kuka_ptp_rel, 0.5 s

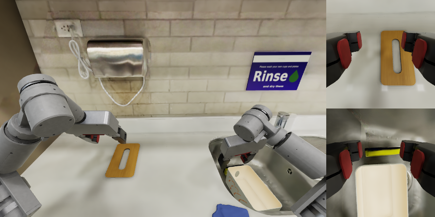R joints 162 -85 39 64 31 -99 -149, 744 -388 -82, 42 -16 -89, 7 -98 21, 106. L joints -151 -96 139 -105 -15 122 -55, 710 239 112, 64 -1 -77, -6 -100 -4, 106. Torso joints 500. Base. Camera 124 -1 556, 90 -1 -44, -2 -100 -1

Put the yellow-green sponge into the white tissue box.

R: PTP_REL {A1 -0.95, A2 -0.67, A3 -0.86, A4 -3.89, A5 -0.03, A6 3.96, A7 -1.19}
R: GRIP(105.9)
